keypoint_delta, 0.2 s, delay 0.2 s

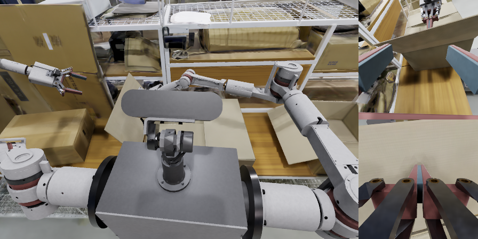R -256 566 688, -83 51 22, 26 1 96, 0. L -444 459 697, 87 48 14, -3 33 -94, 73. Base. Head 0 47. Camera 981, -2 70 71, 100 3 0

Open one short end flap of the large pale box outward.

R482514497500501501500501501 L500500500500499504500502496 B500500500 E500499
